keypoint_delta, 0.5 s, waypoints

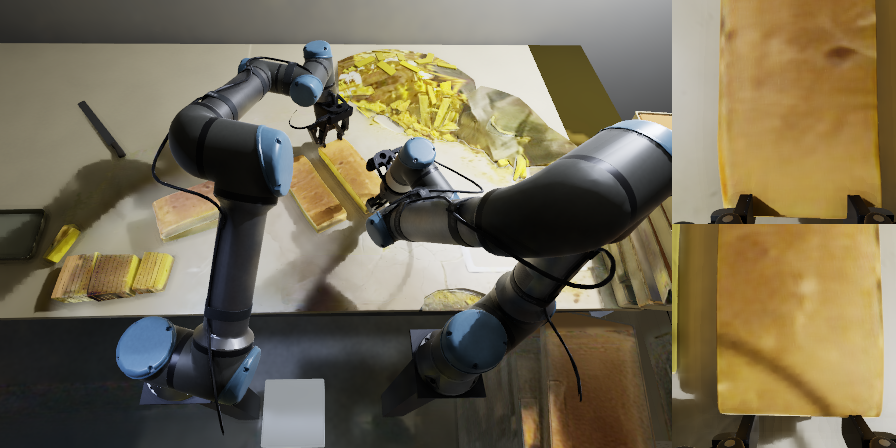R 151 949 631, -14 97 21, 84 1 54, 58. L 5 947 860, 14 97 -22, -84 0 -54, 58. Camera 988, 2 86 51, 100 -2 0

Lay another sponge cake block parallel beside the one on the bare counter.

R484502503499500501508499502 L491506508493499498503499499
